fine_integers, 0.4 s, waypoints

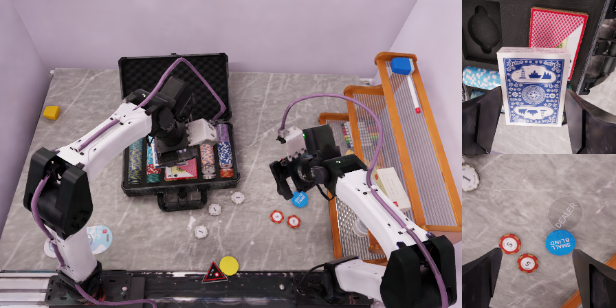R 258 -207 111, 44 31 -84, 56 -83 -1, 74. L 331 117 134, 18 -24 -95, -98 -17 -14, 65. Camera -166 1 953, 52 -5 -86, -1 -100 5
25752,-20655,11125,-27364,-8248,-7922,7424,33131,11721,13409,23093,-19709,4554,6533

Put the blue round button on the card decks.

25326,-24574,7692,-28265,-6294,-8578,7328,41411,12313,14491,22552,-21048,4760,5071
